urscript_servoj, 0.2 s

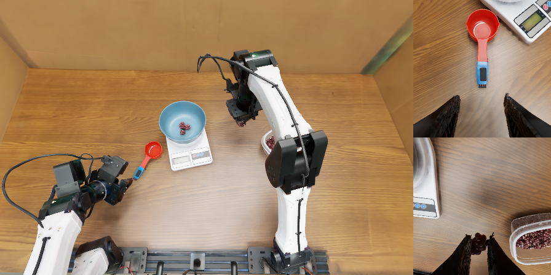R joints 16 128 128 -92 0 -6, 411 -137 157, -1 -1 -100, 38 -92 0, 15. L joints 18 54 24 -31 28 39, 231 242 86, 55 -31 -77, -48 -88 0, 51. Camera 13 -18 799, 46 -1 -89, 0 -100 1
servoj([0.2765, 2.2399, 2.2254, -1.6072, -0.0075, -0.1021]) # right
rq_move(215) # right
servoj([0.3191, 0.9365, 0.4201, -0.5407, 0.4809, 0.6865]) # left
rq_move(118) # left

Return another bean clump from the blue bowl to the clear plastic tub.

servoj([0.1450, 2.1622, 2.1300, -1.6074, -0.0114, -0.0350]) # right
rq_move(226) # right
rq_move(120) # left
